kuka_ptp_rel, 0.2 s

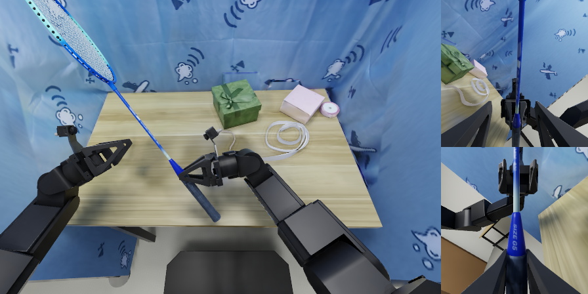R joints -14 -1 28 -63 -79 54 66, 423 120 179, -22 98 -1, 65 14 -75, 22. L joints 1 -36 -13 70 114 -63 -49, 475 261 241, 44 -87 23, -65 -13 75, 52. Torso joints 17. Base. Camera 218 23 636, 53 1 -85, 0 -100 -1

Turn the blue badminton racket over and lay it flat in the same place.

R: GRIP(0.0)
L: PTP_REL {A1 1.43, A2 1.98, A3 0.32, A4 2.32, A5 -3.72, A6 3.80, A7 1.73}
L: GRIP(51.9)
